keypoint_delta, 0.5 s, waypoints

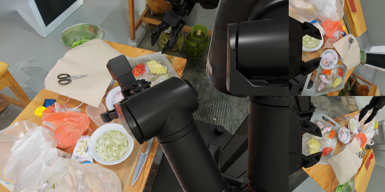R 58 566 721, -49 78 -39, -60 1 80, 66. L -92 543 377, -40 77 50, 81 4 59, 76. Camera 715, 0 78 62, 100 0 0

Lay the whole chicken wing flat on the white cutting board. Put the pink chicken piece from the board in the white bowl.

R478546381579528534565525453 L466547644544538432544527501
